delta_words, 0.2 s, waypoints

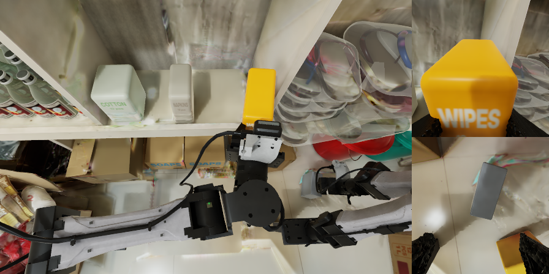R 544 808 124, 5 99 15, 100 -5 -4, 93. L 111 335 188, 19 -3 98, 97 -13 -19, 43. Camera 1038, 1 92 40, 100 -1 0

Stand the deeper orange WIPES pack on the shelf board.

R right 18 down 29 away 13 tipaway 6 cw 8 tipright 1 open 1 L right 2 down 36 away 21 tipnear 2 ccw 9 tipleft 10 close 43
